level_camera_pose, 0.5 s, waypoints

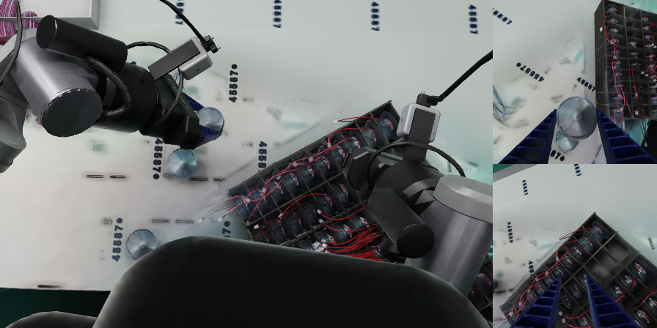R 187 746 160, -4 84 53, 96 19 -23, 35. L -59 757 222, 60 80 10, 49 -27 -83, 54. Camera 895, 0 98 20, 100 0 0
R547687290496584553596519477035 L485689305560580510549473417054

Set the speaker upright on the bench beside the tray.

R560691282503598521577511437034 L452702292548582530559495419014
